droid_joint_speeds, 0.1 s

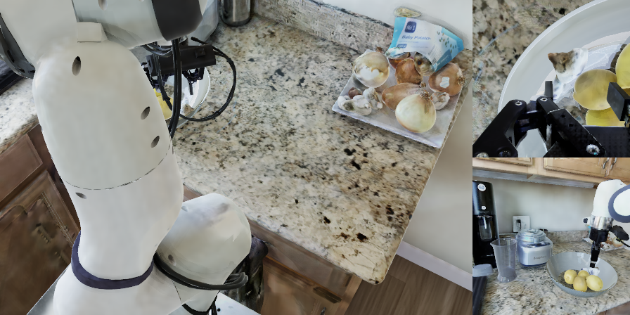R joints 65 10 -31 -130 9 141 -18, 446 299 102, 0 1 -100, -71 70 0, 60. Camera -168 -206 846, 54 31 -78, 49 -87 0

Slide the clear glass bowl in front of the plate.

[-0.14, -0.20, -0.07, -0.13, 0.37, 0.01, 0.00, 0.31]
